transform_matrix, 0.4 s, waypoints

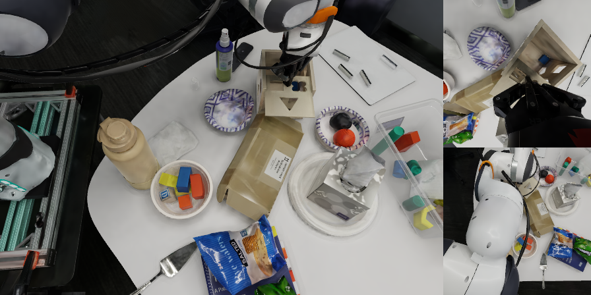R 690 159 144, 2 -2 -100, 86 51 0, 0. Camera 479 -322 739, 3 45 -89, 100 -7 0
matrix: -0.511 0.859 0.016 0.690 0.859 0.512 -0.018 0.159 -0.023 0.005 -1.000 0.144; gripper: 0.000

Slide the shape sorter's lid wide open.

matrix: -0.528 0.849 -0.006 0.673 0.849 0.528 -0.002 0.137 0.002 -0.006 -1.000 0.134
